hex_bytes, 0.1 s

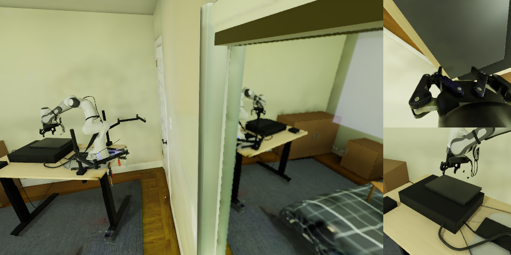R -1653 852 1905, -21 98 5, -51 -6 -86, 84. Camera 999, 0 37 93, 100 0 0

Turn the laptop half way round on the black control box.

75F7FD81F7EC7DD809001
